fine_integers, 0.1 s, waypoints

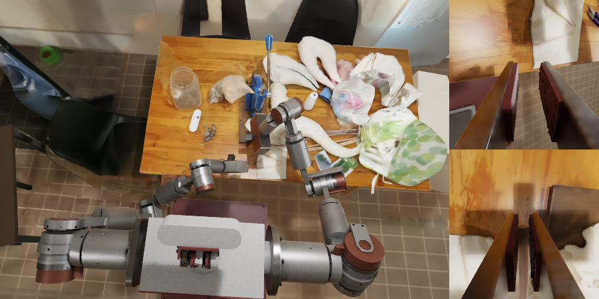R 465 -137 95, -3 24 -97, 99 15 1, 7. L 344 -93 117, 21 -50 -84, -4 -86 51, 15. Camera 28 -49 1312, 31 2 -95, 6 -100 0
46519,-13669,9535,-19256,-22333,-2502,693,34364,-9322,11676,25927,198,2892,1464

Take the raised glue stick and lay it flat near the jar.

46555,-13933,9414,-19377,-22334,-2345,0,35045,-5426,15112,26470,121,2671,1610
